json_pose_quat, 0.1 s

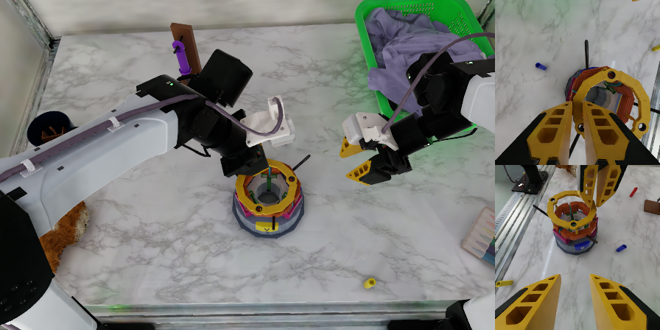R 281 -146 126, -11 73 -67, 99 15 1, 36. L 299 8 119, 7 -50 -87, -97 -23 5, 12. Camera -4 8 696, 45 4 -89, -1 -100 -5
{"right": {"position": [0.281, -0.146, 0.126], "rotation": [0.306, -0.594, -0.695, -0.267], "gripper": 0.036}, "left": {"position": [0.299, 0.008, 0.119], "rotation": [0.179, 0.761, -0.594, 0.188], "gripper": 0.012}}

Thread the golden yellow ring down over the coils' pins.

{"right": {"rotation": [0.306, -0.594, -0.695, -0.266]}, "left": {"position": [0.304, 0.003, 0.126], "rotation": [0.178, 0.757, -0.594, 0.208], "gripper": 0.000}}
